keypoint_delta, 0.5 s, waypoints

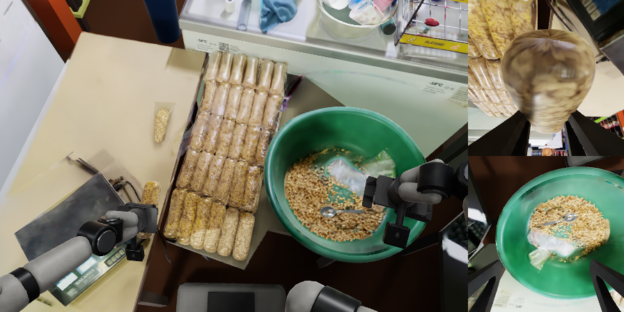R 341 820 229, 8 100 -3, -95 8 30, 90. L -256 991 271, 6 87 49, -99 1 10, 32. Camera 1216, -1 92 40, 100 2 0

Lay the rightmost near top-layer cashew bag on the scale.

R500500500495500502504499499 L303541489500499496473500506
